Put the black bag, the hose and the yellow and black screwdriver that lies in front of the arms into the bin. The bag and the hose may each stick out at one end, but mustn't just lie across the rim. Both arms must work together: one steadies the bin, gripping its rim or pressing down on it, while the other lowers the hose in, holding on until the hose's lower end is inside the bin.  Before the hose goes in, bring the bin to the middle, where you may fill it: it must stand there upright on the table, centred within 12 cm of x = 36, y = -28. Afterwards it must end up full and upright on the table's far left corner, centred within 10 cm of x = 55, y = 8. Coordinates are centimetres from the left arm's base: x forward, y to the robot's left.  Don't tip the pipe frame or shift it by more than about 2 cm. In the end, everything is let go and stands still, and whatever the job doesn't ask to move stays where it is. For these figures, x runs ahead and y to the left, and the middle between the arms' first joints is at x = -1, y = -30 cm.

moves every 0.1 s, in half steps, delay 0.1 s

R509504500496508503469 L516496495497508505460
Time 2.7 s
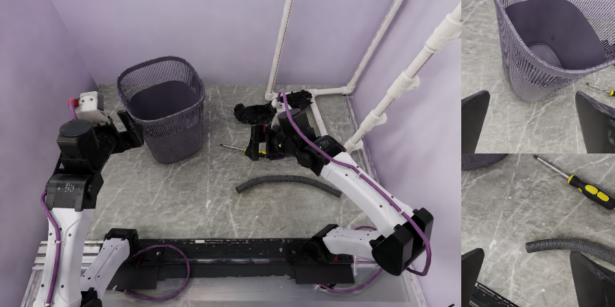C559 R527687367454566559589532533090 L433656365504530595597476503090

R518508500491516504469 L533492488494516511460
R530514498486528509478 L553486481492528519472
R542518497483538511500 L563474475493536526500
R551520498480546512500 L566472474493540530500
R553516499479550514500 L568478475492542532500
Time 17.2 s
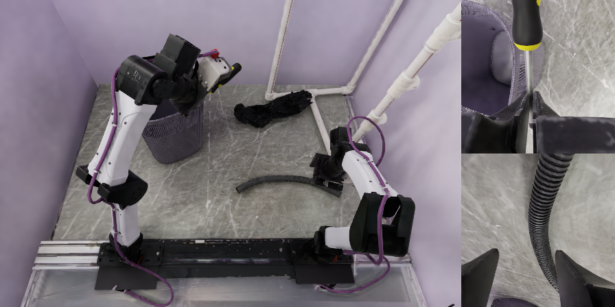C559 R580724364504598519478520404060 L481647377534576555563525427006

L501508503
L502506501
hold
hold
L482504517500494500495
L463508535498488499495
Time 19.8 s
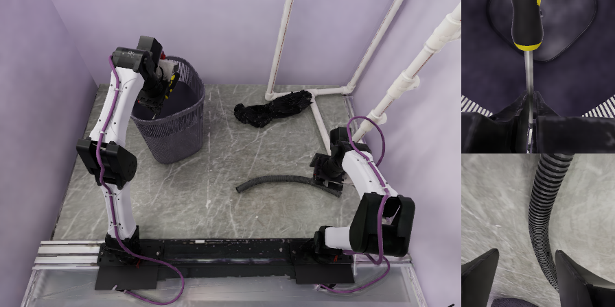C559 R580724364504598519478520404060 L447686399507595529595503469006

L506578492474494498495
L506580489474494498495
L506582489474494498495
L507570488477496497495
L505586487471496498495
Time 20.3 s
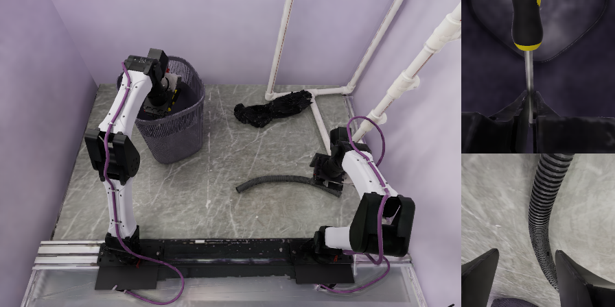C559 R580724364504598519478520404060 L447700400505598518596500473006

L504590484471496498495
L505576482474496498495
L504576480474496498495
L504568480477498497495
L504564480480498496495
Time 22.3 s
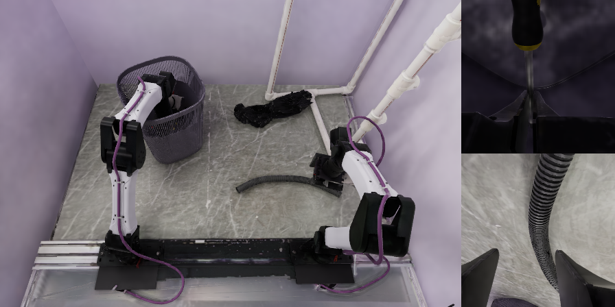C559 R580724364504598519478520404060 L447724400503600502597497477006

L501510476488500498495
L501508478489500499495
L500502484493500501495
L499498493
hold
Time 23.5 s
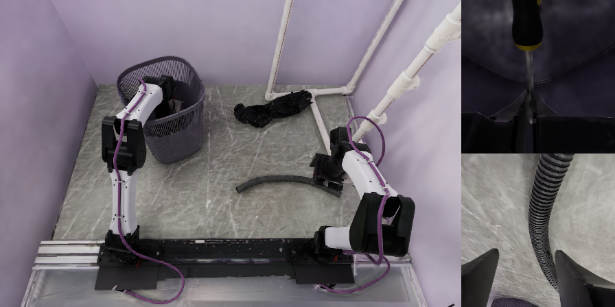C559 R580724364504598519478520404060 L447725396504600495597495477006

L500496504
L500496504
L500496504
L501496503
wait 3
L500500500500500500525
L500500500500500500525
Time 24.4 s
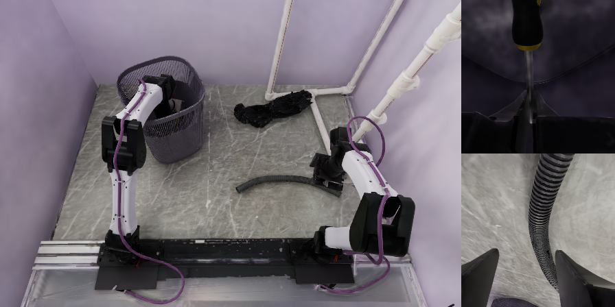C559 R580724364504598519478520404060 L447725396504600495597495477008

L500500500500500500522
hold
hold
hold
hold
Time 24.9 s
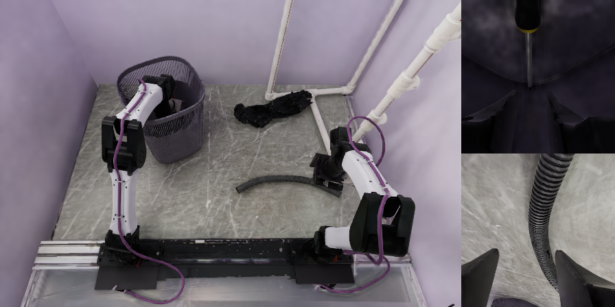C559 R580724364504598519478520404060 L447725396504600495597495477030

L503472504507498499500
L507444508513494500500
L509416514522492501500
L509390514528490499500
L507380508530490500500
L508376506531490501500
L508382502529490502500
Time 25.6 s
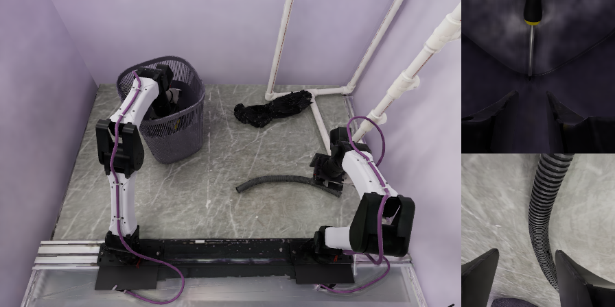C559 R580724364504598519478520404060 L448710400505599510598497483030

L507388499529490502500
L505418496520494501500
L501416494521492502500
L499408493524492501500
L500394496529490502500
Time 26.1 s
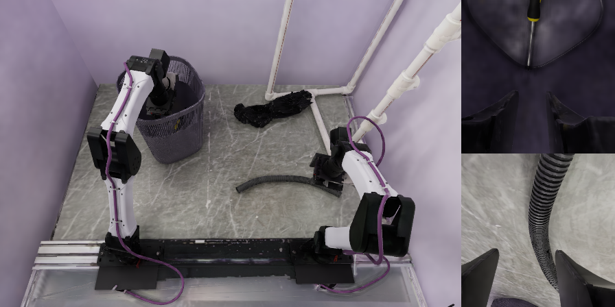C559 R580724364504598519478520404060 L449696401504597523599499487030

L501408494525492500500
L497404489527492501500
L493406483527490501500
L491398482529488502500
L494414486527492501500
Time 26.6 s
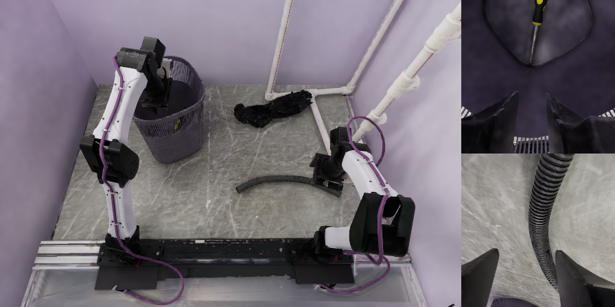C559 R580724364504598519478520404060 L448681401503593536600500493030

L491410482527490501500
L485410476527490501500
L484400475531488501500
L488420480527490501500
L485414474530488500520
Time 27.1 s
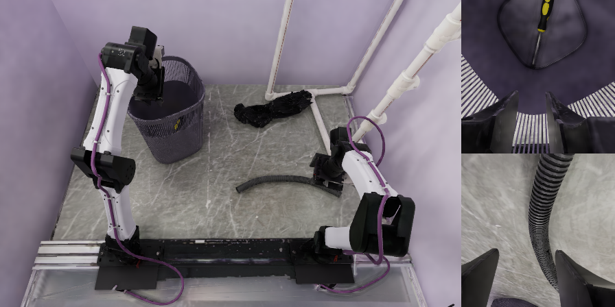C559 R580724364504598519478520404060 L446666398501587550600500498030

L481412472530486500520
L477404470534484500514
L483422477528488499500
L476420473531482501500
L470418471534476500500
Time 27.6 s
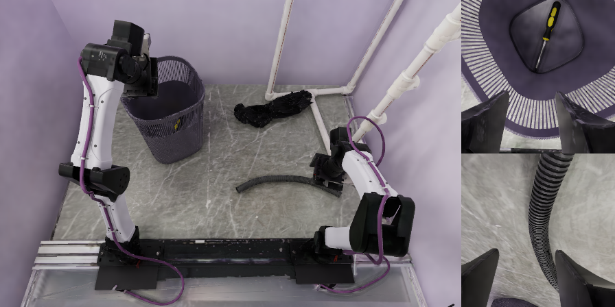C559 R580724364504598519478520404060 L443653393497579562600499506049

L471432478530478500500
L464450483530470500500
L459474492527462501500
L452508506525452500500
L448520518528446499500
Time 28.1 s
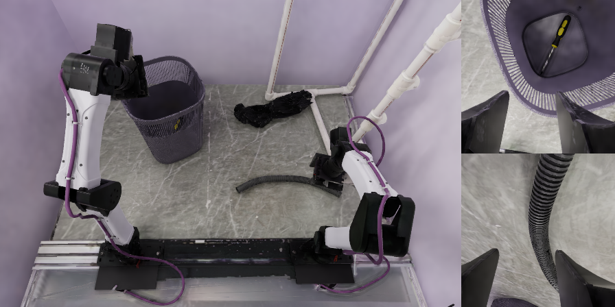C559 R580724364504598519478520404060 L436648386485572568597499523049

L447532528530448498500
L445536539534450500500
R485508510 L451540553532462499500
R473516517500502500500 L454536561530472500500
R472516519 L465516558528480499500
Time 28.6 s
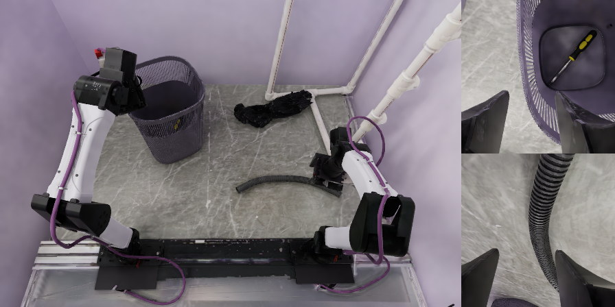C559 R578724365504598519478519404060 L428661388469568566590498544049

R483528516 L475508552525488500500
R497534510501506498500 L481500544522492501500
R503542504 L479504539518494500500
R502538501 L481500531515494501500
R502528505 L482502529512496502500
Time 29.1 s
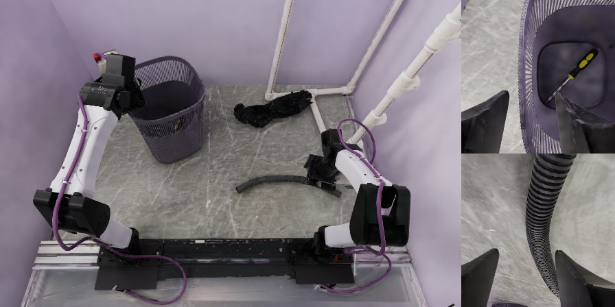C559 R576731366503598517477518404060 L426666394467565568587494548049

R501520507 L486504526511498501500
R502518505 L487510525510498503500
R501518503 L487512525508498502500
R500518500 L490512524508500502500
R500520500 L487510525508500502500
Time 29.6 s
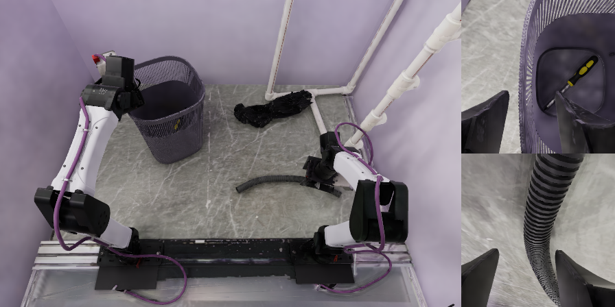C559 R576733367503598519476519405060 L424668396466564569587493549049

R501518498 L488510523507500504500
R501514498 L491506520505502503500
R500508500 L495502518505502503500
R500506500 L494502515505502503500
R501506498 L494502515
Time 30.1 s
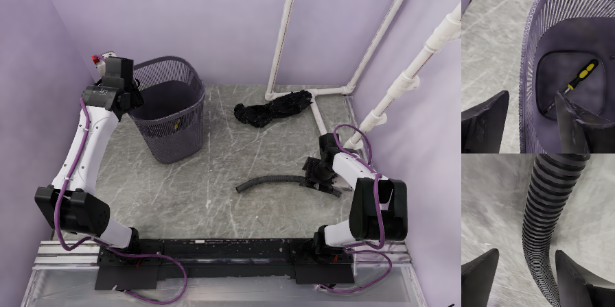C559 R576735367503598519476520405060 L424669397465563569587493550049

R499506497 L494502515
R500506496 L496502512
R500504496 L497502510
L499500506
hold
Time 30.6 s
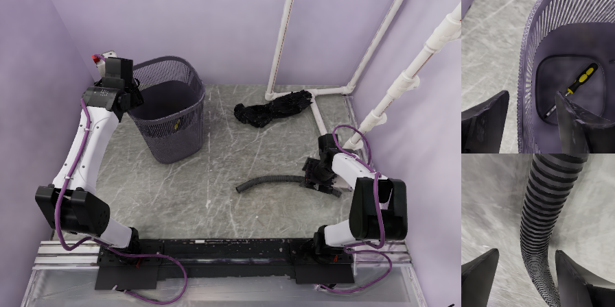C559 R576736366504598519476519405060 L423669398465561571587493549049

hold
hold
hold
R500504500500500500475 L496502495498500499460
R500508500500500500475 L492502494498500499460
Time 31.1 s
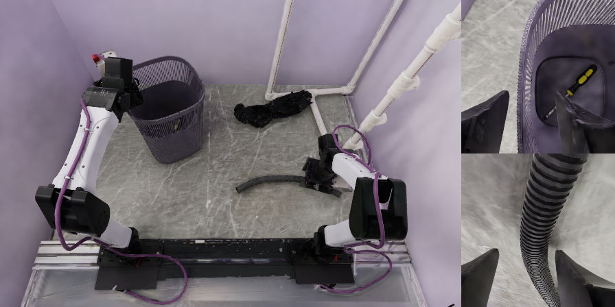C559 R576736366505598519476519405053 L423669399465561571587493549038

R500508500500500500460 L492502494498500499462
R499504502500500500462 L497502494500500500489
R500500504502500501470 L503502495500500500495
R498500504502500501478 L503502495500500500495
R499500502502500501478 L503502495500500500495
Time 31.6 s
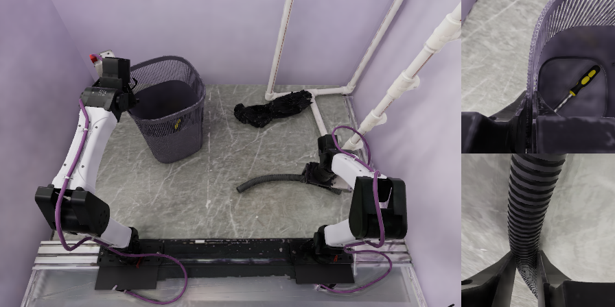C559 R576737366505598518476519405022 L422669399465561571587493549006

R499500502502500501478 L503502495
L503502495
L503502495
R499470502 L503502495
R500442500 L501502494
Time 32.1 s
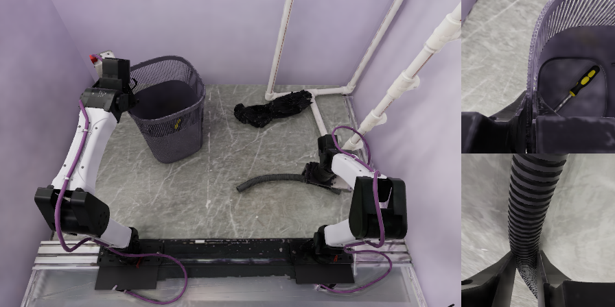C559 R576737366505598519476519405022 L422669399465561572587492549006

R493414505504500502490 L500502496
R486390513508498502490 L498502495
R479388514510498503490 L498502495
R475394509509496505490 L498502495
R472400506508498506490 L498502495
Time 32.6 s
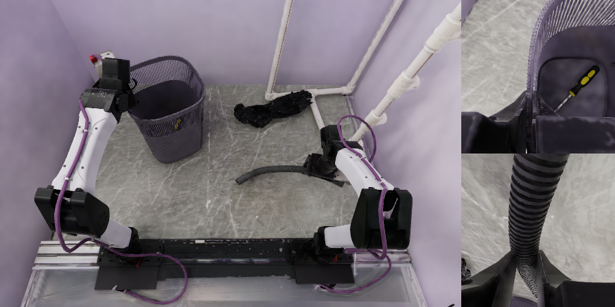C559 R574721369504597524478524406022 L422669399465561572587492549006

R471398507510498507490 L498502495
R477418506508498506490 L498502495
R476416507510498507490 L497502496
R472412510511496508490 L499502497
R466398516516496508490
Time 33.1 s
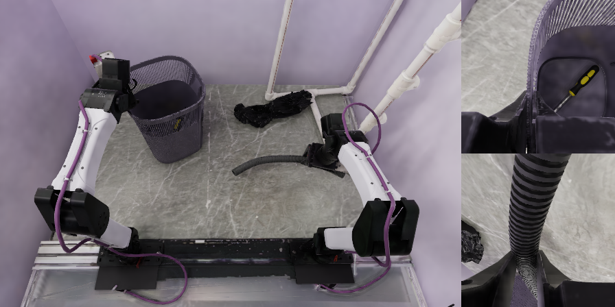C559 R570708372502596529478529407022 L422669398465561572587492549006

R472412515514496508490
R472412510514496508490
R472412510513496509490
R467396514518496509490
R473414513515496510490
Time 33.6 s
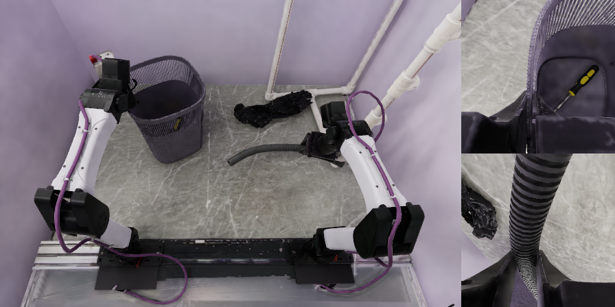C559 R566694376499593538480537409022 L422669398465561571587492549006

R471416512515496510490
R469418511513496509490
R464400517518494509490
R472418515516496508490
R475420514516496508490 L499490497
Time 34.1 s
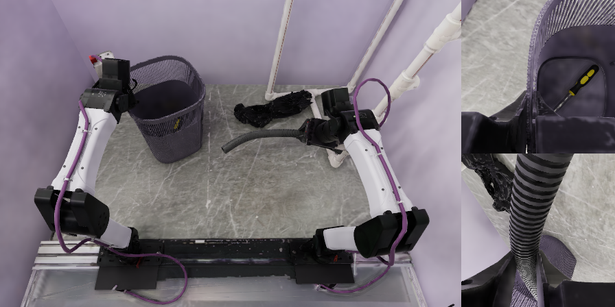C559 R560679380495588548481546413021 L422669398465561571587492549005

R473420513514496508490 L498478499499500497495
R466402518518494509490 L498466499
R471416516516494508490 L502466505
R473420513517494507490 L510458512506506497495
R471420512517494507490 L512450516512508495496
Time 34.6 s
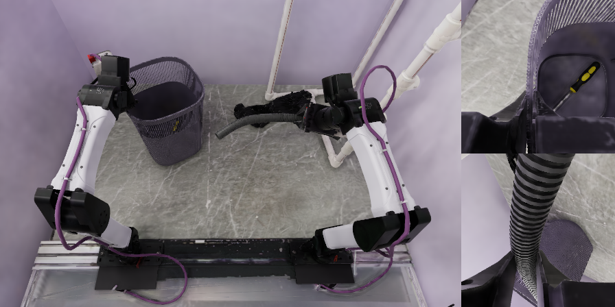C559 R556667383491583554481552417021 L421668395464564568586494551005

R464404517521494507490 L517440520514510494496
R474418515520496506490 L516442525516510495496
R475420516520496504490 L530444529519514494496
R475420518520496501490 L540444535520520492496
R466404525525494500490 L549442535523524492496
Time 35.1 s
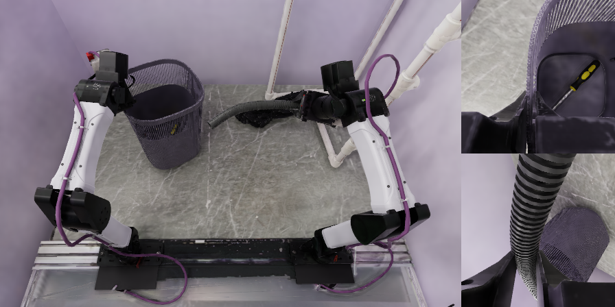C559 R550654386487578562483560422021 L421666393464567565586497550005

R475420521522496501490 L548444537523522492496
R474428523525496495490 L565448539524530490496
R469430529526494489490 L580450540524538488496
R467432528526494489490 L579450542525536486496
R480446521520496492490 L597452543524544485496
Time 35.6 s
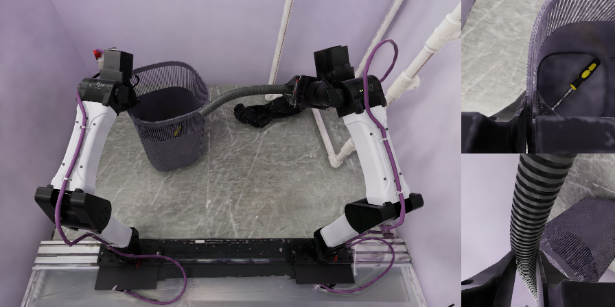C559 R542643392485569570488569429021 L427665393469567567591500542005

R502468508513498493490 L613452542525550484496
R510468503512500495490 L624452543523554483496
R507470499511498497490 L635452544524558481496
R507472499511498497490 L629454546522554480496
R505472498510498498490 L622452547524550481496
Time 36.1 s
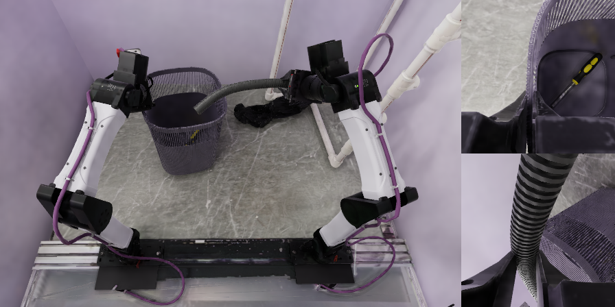C559 R541642393487569572490571430021 L442665394486569571598499521005

R505474498510498498490 L603454545524542481496
R504478500507498499490 L584456542524534481496
R503488499 L565470539524526481496
R503492499 L554484540525522482496
L550492538524518481496
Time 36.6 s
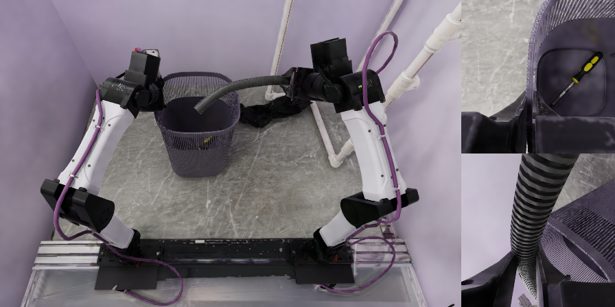C559 R541639393486566574492573433021 L449666395495569572600497509005

L546494533522518484496
L540492531520516488495
L537494529519514490495
L535496528515514492495
L533498524514512494495
